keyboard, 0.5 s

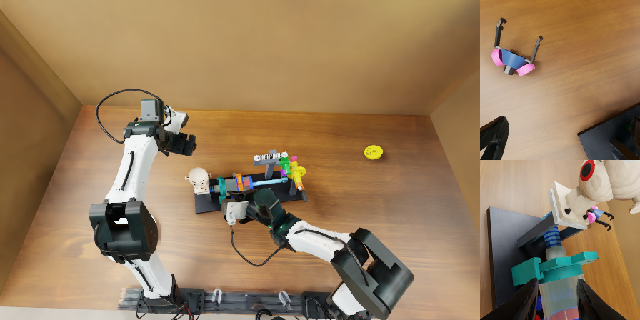R -32 782 293, -72 44 53, 14 -66 74, 32. L -200 715 464, 22 87 45, 95 -9 -29, 94. Camera 895, 0 87 49, 100 0 0

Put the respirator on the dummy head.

R> d7 r13 w7 k5 e1 j10 L> a50 f38 w39 i6 e9 l2
